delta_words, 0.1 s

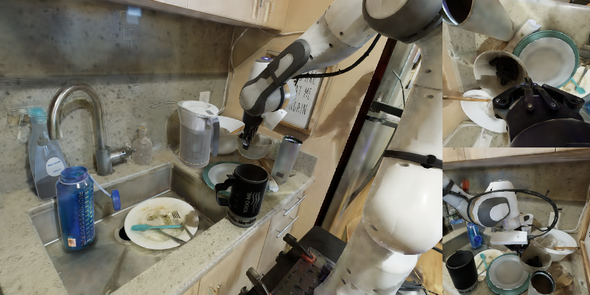R 155 383 863, 3 97 22, -51 21 -84, 5. Camera 687, 6 42 90, 99 -13 0

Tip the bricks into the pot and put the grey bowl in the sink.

R right 10 up 57 near 58 ccw 7 tipright 1 close 5
